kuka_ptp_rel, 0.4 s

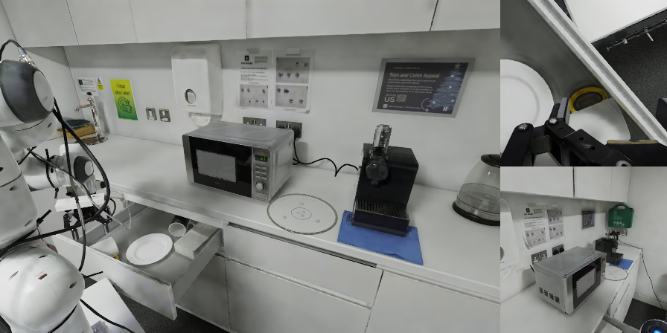R joints 14 1 49 -144 3 132 -5, 175 365 -22, -13 -18 -97, -91 41 4, 87. Camera 38 -539 580, 67 61 -42, 67 -74 -1

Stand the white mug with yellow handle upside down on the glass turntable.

PTP_REL {A1 0.44, A2 6.34, A3 -3.75, A4 5.13, A5 2.15, A6 -2.21, A7 11.33}
GRIP(87.5)
